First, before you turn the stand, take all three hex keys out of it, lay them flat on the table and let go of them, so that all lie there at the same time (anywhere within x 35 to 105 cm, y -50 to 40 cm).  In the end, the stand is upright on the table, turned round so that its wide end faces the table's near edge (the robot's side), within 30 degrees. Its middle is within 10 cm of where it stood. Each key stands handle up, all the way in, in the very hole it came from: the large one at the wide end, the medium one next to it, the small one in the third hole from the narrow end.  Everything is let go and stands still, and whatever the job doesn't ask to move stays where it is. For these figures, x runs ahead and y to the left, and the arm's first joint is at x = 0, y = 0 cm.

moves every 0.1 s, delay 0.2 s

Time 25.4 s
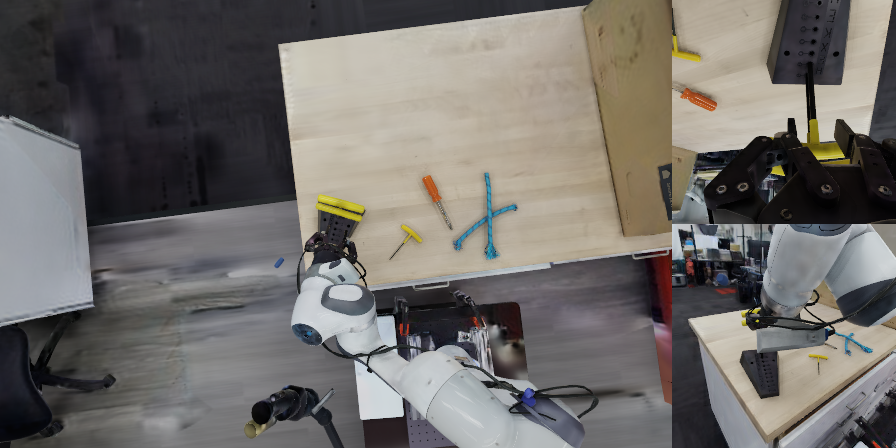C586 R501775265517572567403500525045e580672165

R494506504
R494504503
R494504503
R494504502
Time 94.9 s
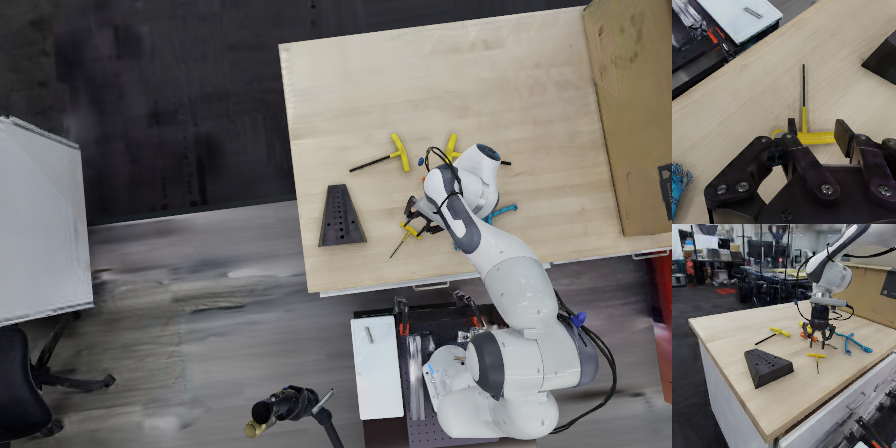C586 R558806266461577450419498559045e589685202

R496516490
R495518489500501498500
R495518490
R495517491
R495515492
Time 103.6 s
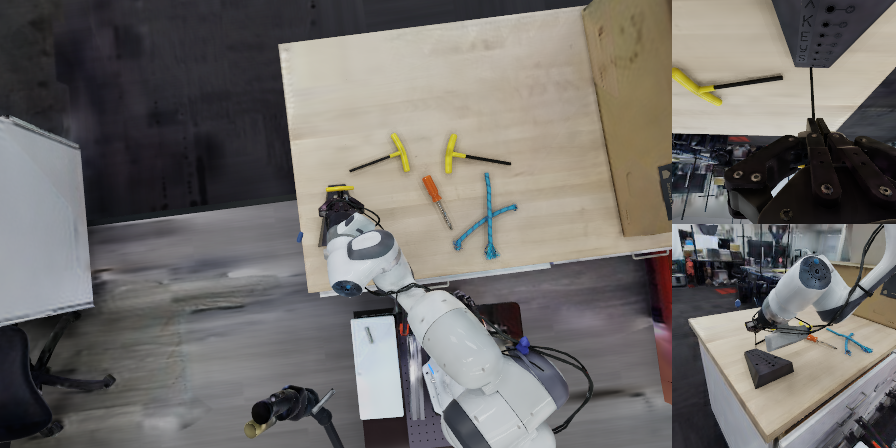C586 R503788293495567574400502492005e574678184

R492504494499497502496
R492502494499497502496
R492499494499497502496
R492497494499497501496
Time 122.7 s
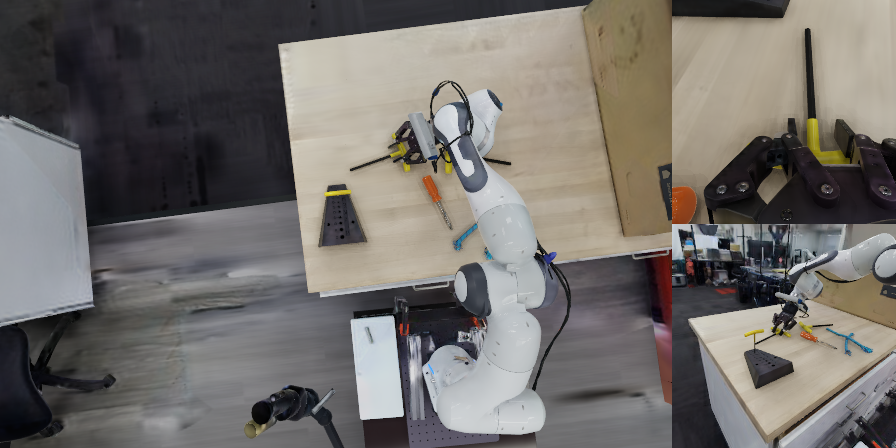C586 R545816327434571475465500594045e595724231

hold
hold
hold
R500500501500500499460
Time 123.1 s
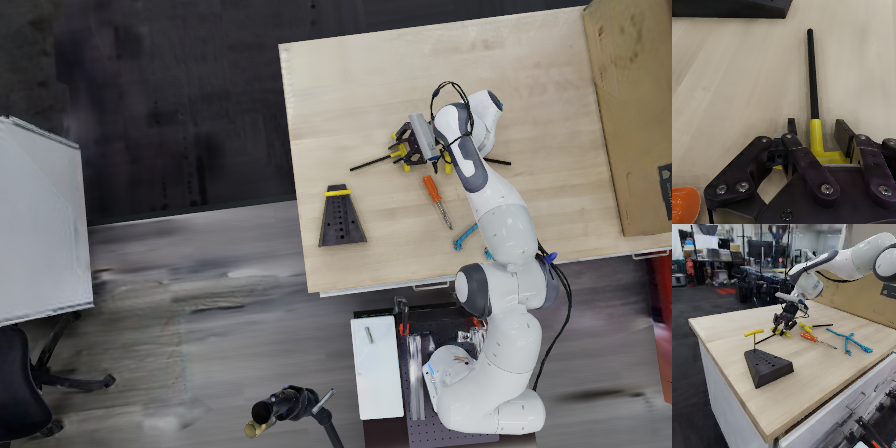C586 R545816326434571475465500594045e596724231

R500500501500500499460
R501500501500500499460
R501501500500500499469
R501501500500500499480
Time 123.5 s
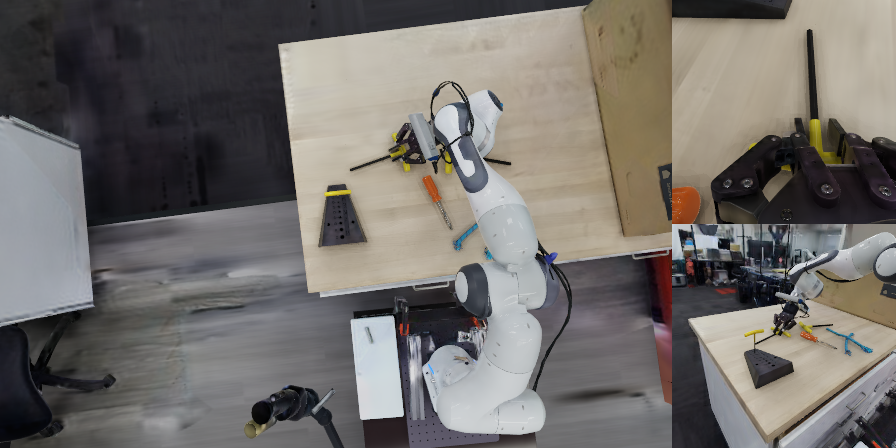C586 R545815326434571475465500594026e596724231

R501501500500500499489
R500501500500500499489
R500501500500500499489
hold
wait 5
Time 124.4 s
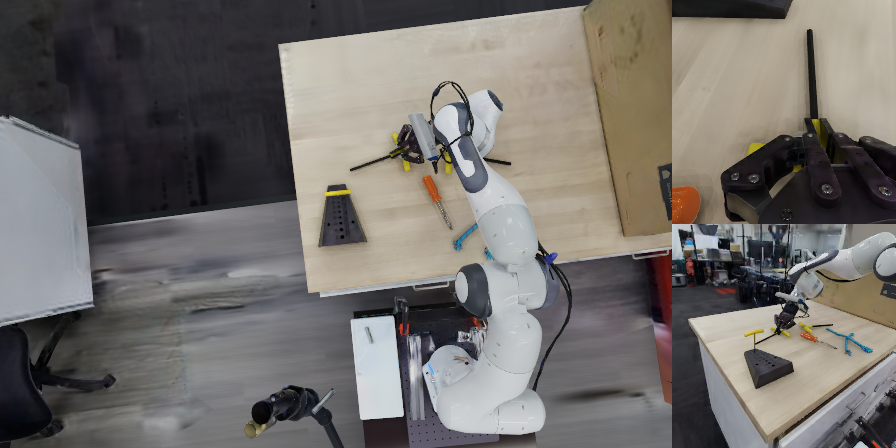C586 R545815326435572475465500594012e596723231

R500490500500498498490
R500478499501497496490
R497465495503492491490
R493453491505488487490
R488446484507485485490
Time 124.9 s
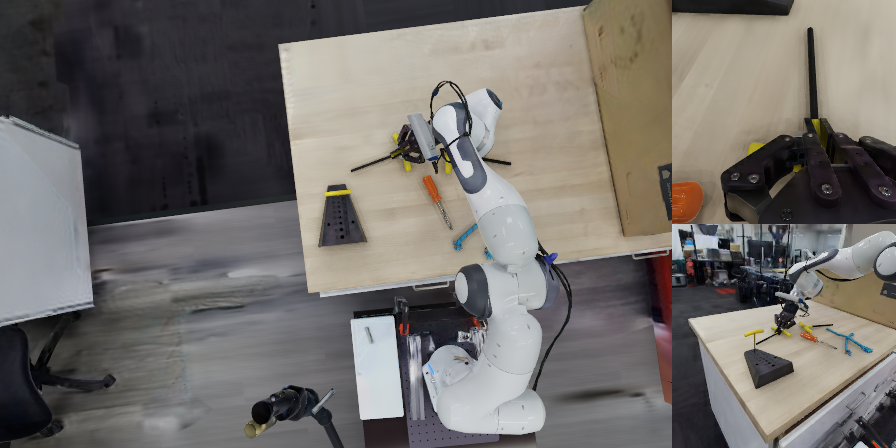C586 R546814326438574475462500593012e595722230

R485443479508484484490
R484446473508483484490
R485450468508483485490
R485454466509483485490
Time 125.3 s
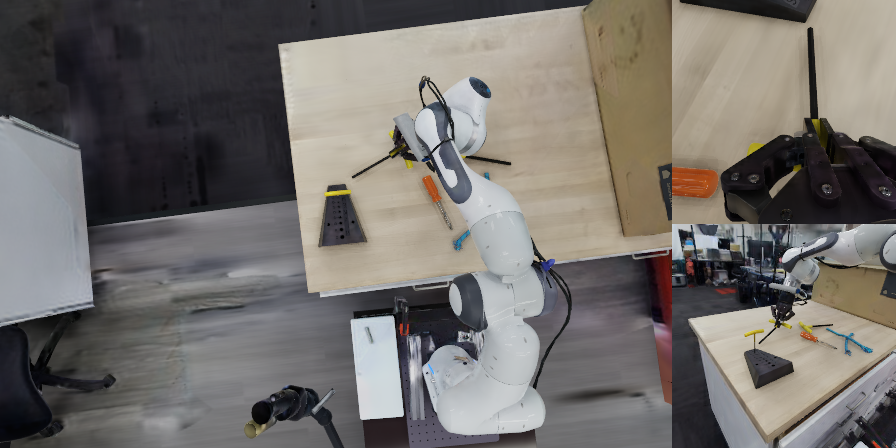C586 R543803324456586474448499586012e589713226

R486457465510483486490
R485459465512483487490
R485461464513483488490
R485462463514482489490
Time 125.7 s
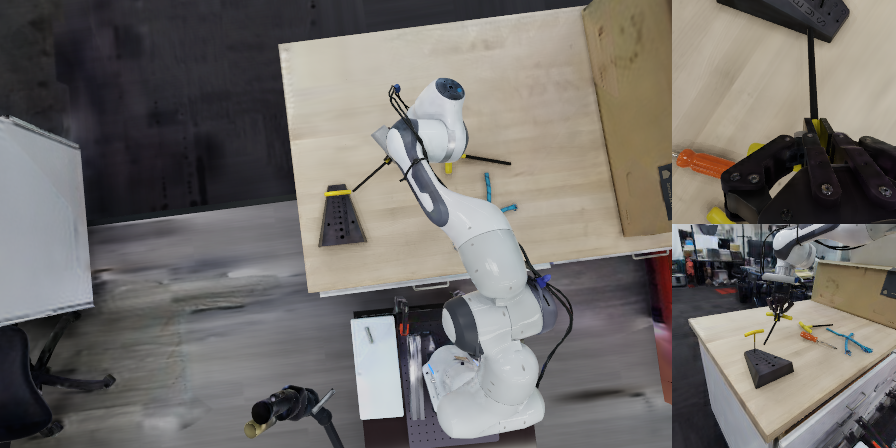C586 R538791316477595477434502575012e582701217

R485463462515482490490
R484464462516481490490
R485464461516481491490
R484465461516481492490
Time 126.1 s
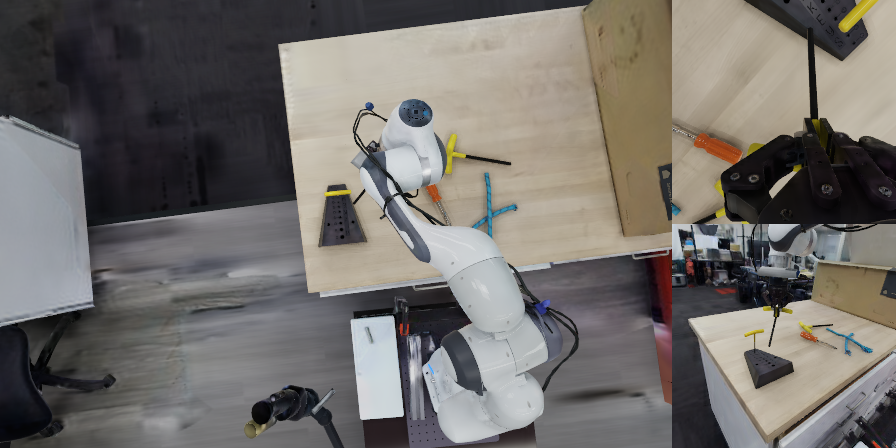C586 R532782307494599490422502562012e578689204

R484466461516482492490
R483467461517482493490
R482468461517483494490
R481469461518484495490
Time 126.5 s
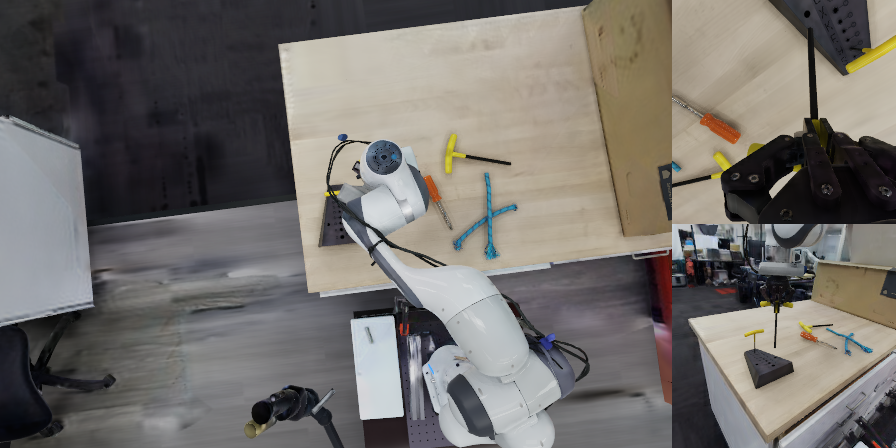C586 R526773297506600507411502545012e578679189

R480470461518484496490
R480471461519485497490
R480472462519485497490
R479473462519485498490
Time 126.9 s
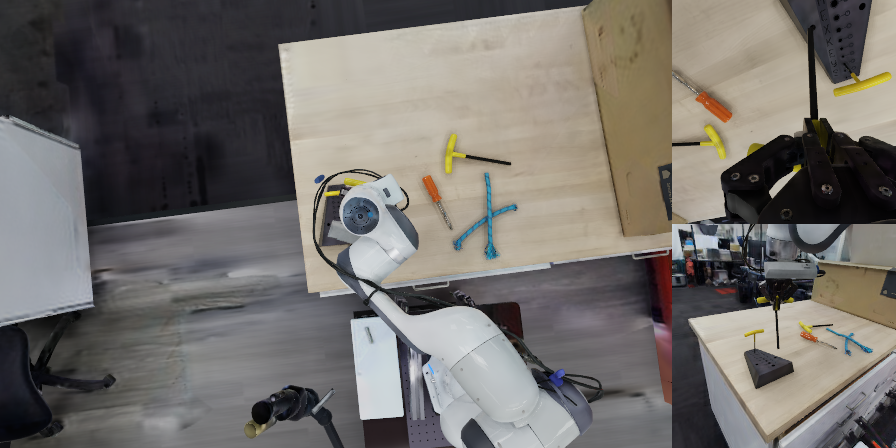C586 R520766286510595528404502527012e582673174

R478475462519485499490
R477479463520485501490
R479483467518487502490
R485487476514491502490
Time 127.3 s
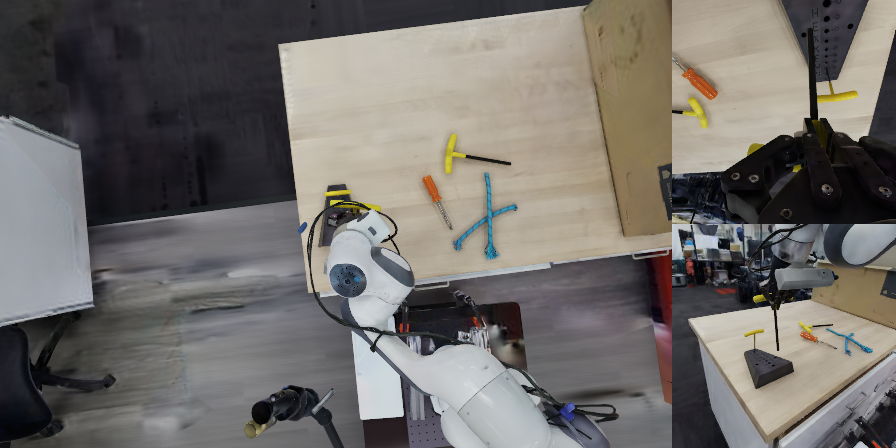C586 R512761275506587549400503508012e587670162

R489495486512493502490
R491499495511494503490
R492503501510495503490
R494501505508497503490
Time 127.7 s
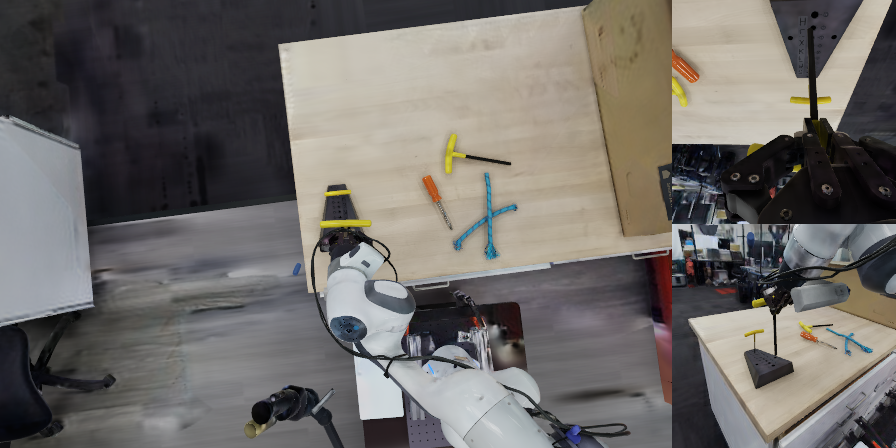C586 R506761265499579562400503494012e591669154

R496498509506499503490
R497495511504501503490
R497494513504501503490
R497492514503502503490
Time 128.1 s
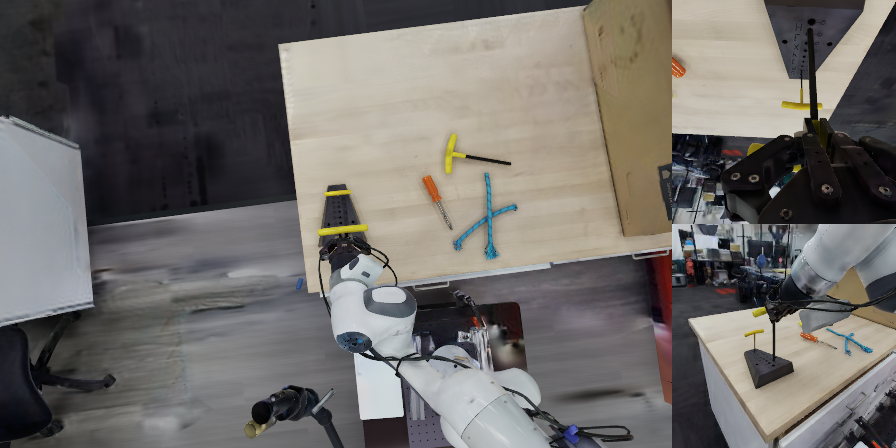C586 R505766263494574567401503487012e591669153

R496494515502503503490
R496495515502503503490
R495496515501503503490
R495494515501504503490
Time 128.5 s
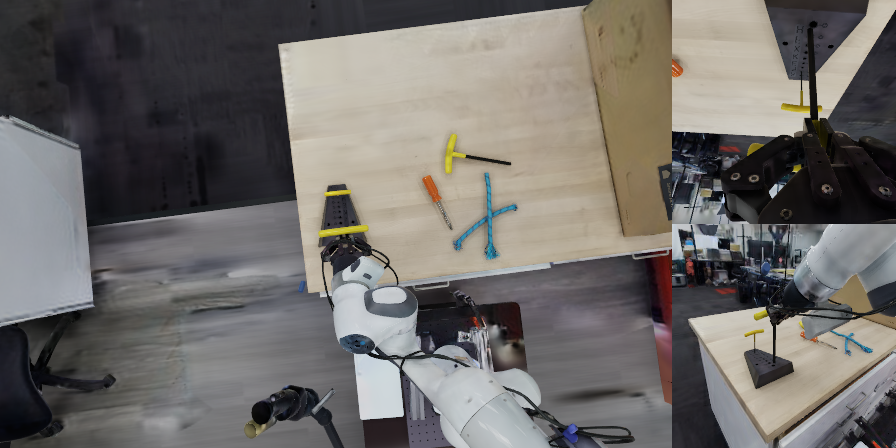C586 R506768262493573568401503486012e591669153

R495491515501504503490
R495488516501504503490
R495487516502503503490
R495487516502503503490
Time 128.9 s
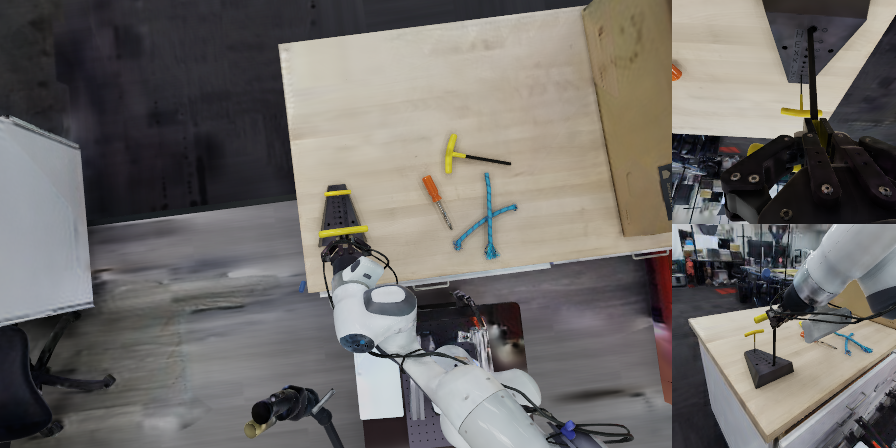C586 R506770262493573568401503486012e590669154

R495487516502504503490
R495488515501503502490
R494491512
R496496507
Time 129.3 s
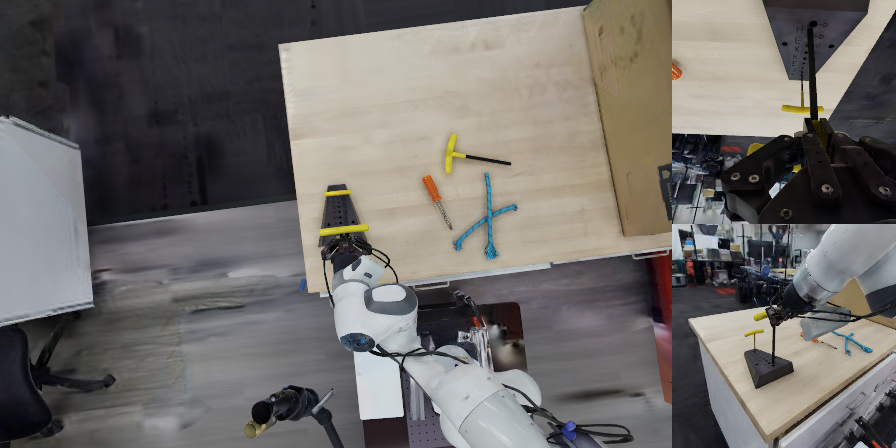C586 R506768264492572569401502487012e590669154

R498500503
hold
R502501499
R502500498
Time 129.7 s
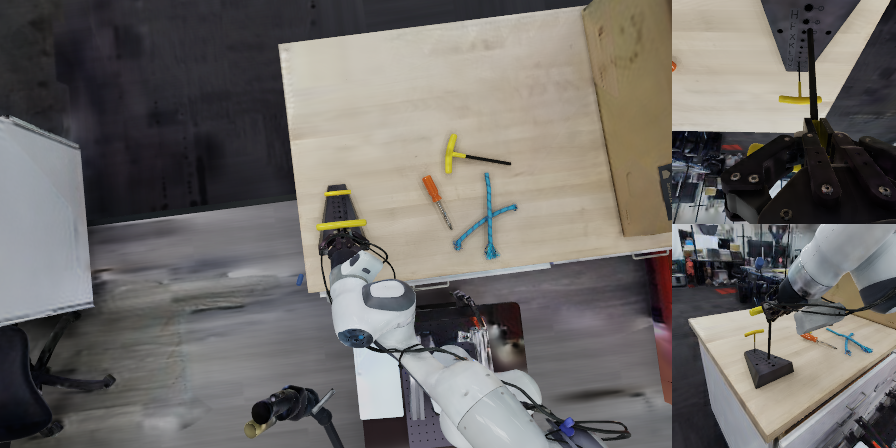C586 R504766267492572569401500488012e589670156

R502499498
R501499498
R501499499
R501499499
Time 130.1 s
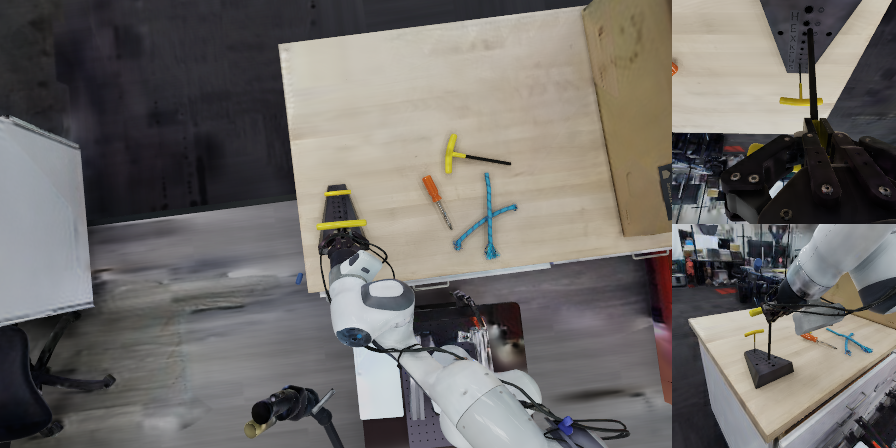C586 R504767267493572569401500489012e589670156

R501498499
R501498499
R501498499
R503500500
R504502501
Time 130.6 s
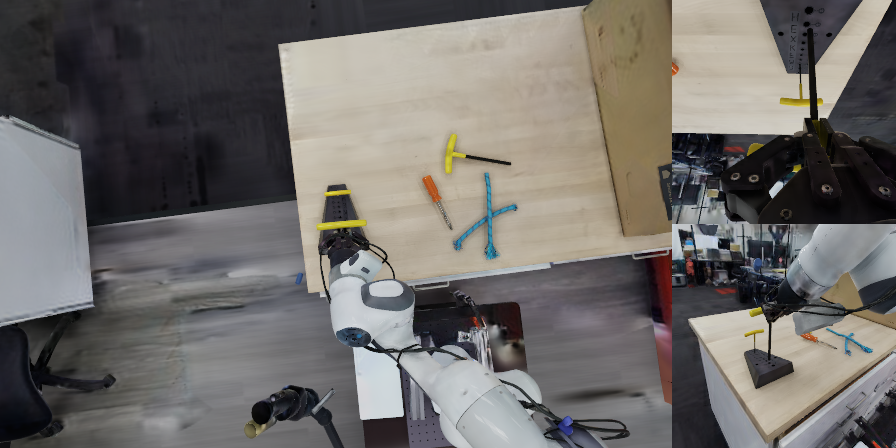C586 R504767266493572569401501489012e589670156

R504505501
R504508501
R504509501
R504511501
R504510501
R504509502
R504507502
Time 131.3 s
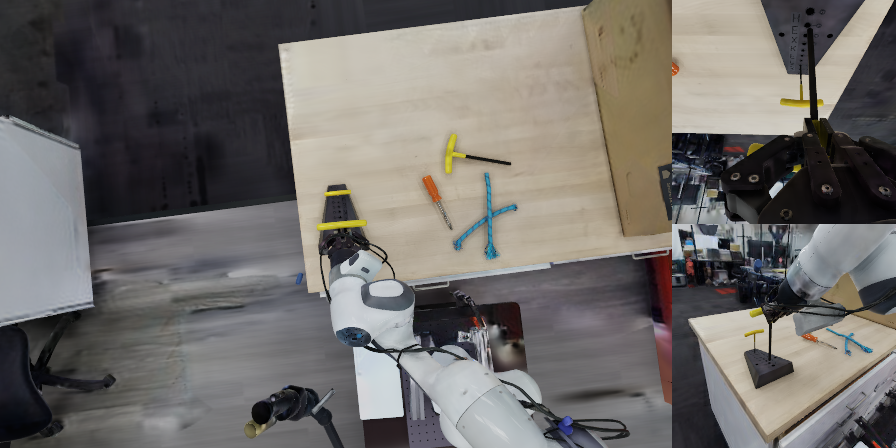C586 R504767266493573568401501489012e589670156

R503506502
R503506502
R503506502
R502506501
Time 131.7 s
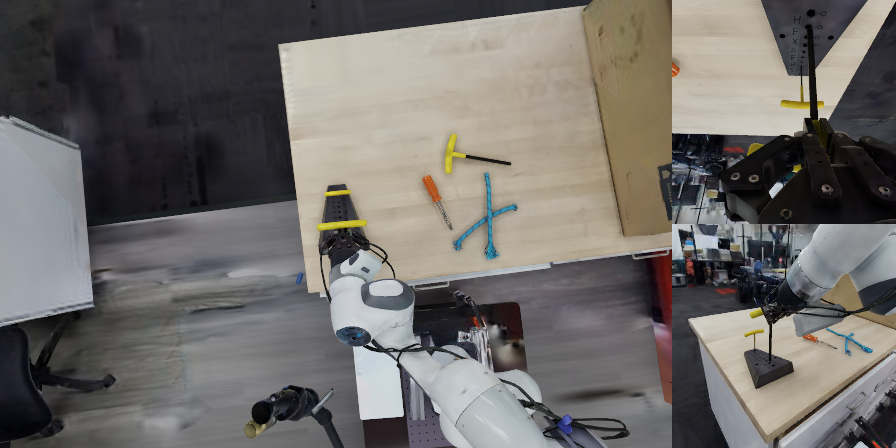C586 R504768266494573568401502489012e588670156

R501505500
R499502499
R498500499
hold
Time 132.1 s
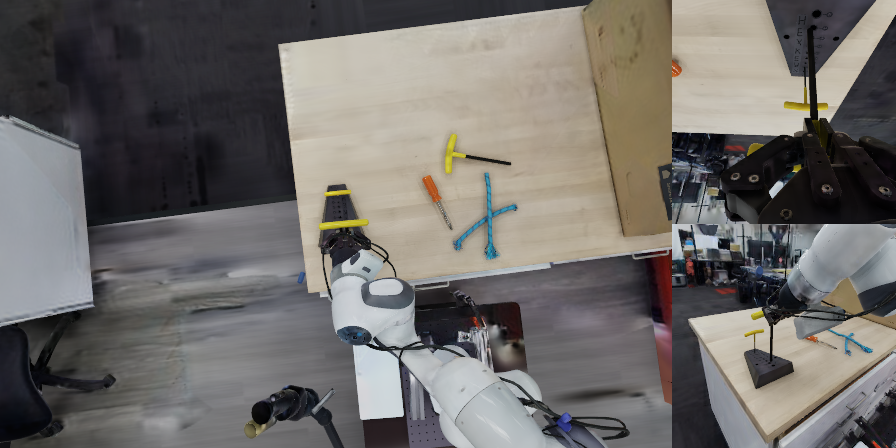C586 R506769267494572569401502489012e588670157

hold
hold
hold
R500502500
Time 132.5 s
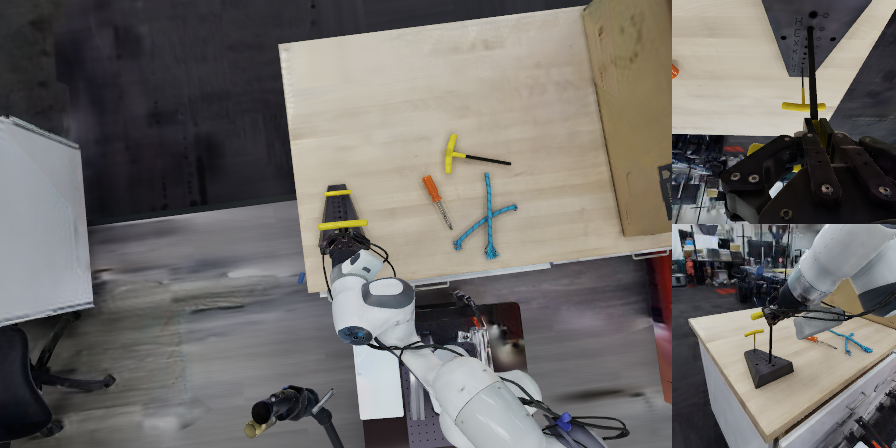C586 R505770267493572569401501489012e588670157

R500504500
R500506500
R500507500
R499508500
R499508500
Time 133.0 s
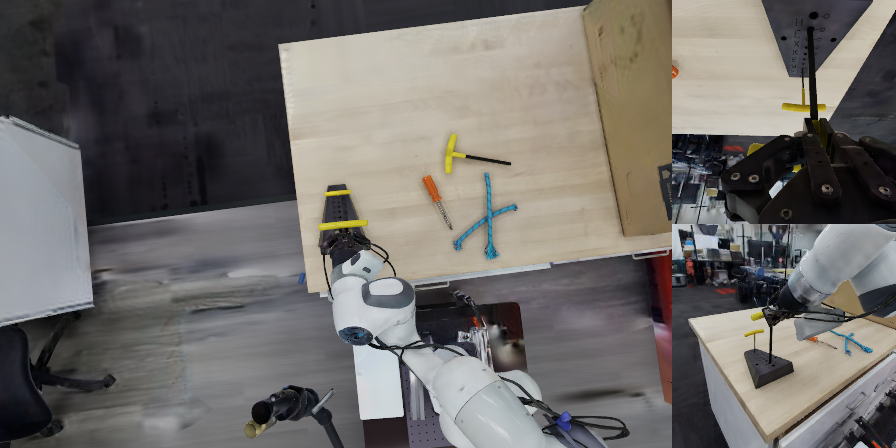C586 R505770267493572569401501489012e588670157

R499507500
R499506500
R499505500
R499504500
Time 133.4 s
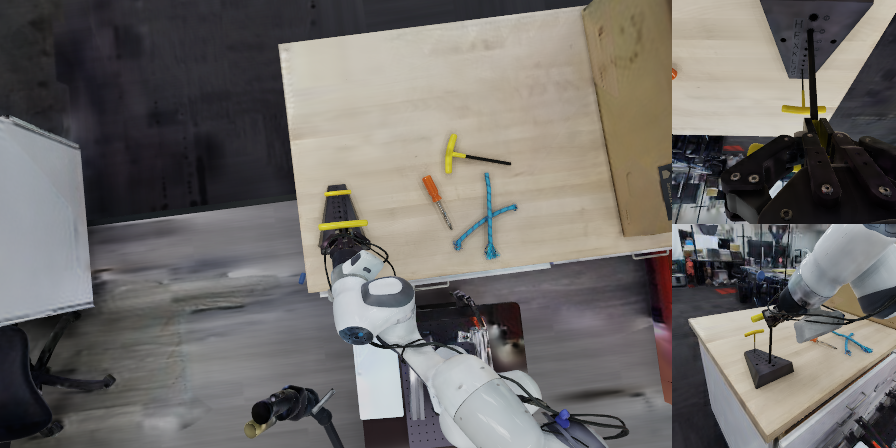C586 R505771267493572569401501489012e588670158

R499502500
hold
hold
hold
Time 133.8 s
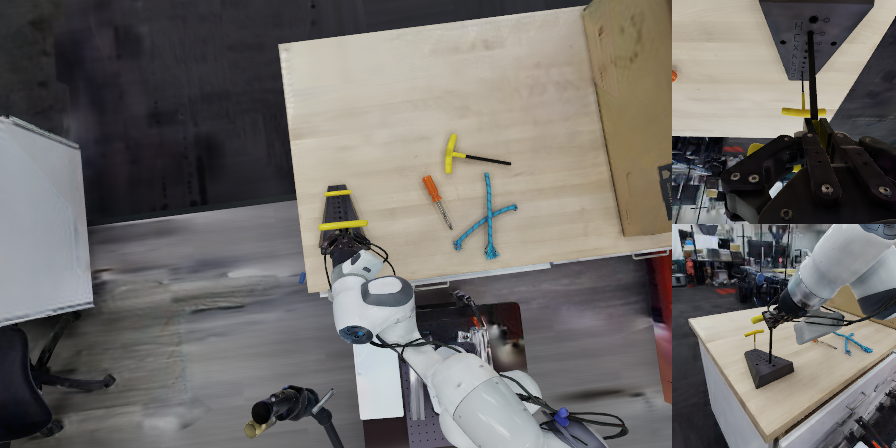C586 R505772267493572569401501489012e587670158

hold
R499505501
R499510501
R499510501
R499511501
R499510501
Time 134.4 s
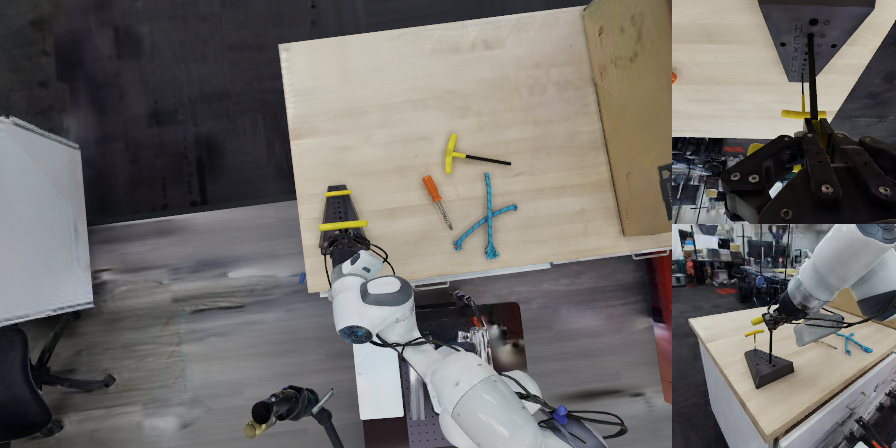C586 R505774267493572569401501489012e587670159

R499511501
R499512501
R499513501
R499514502
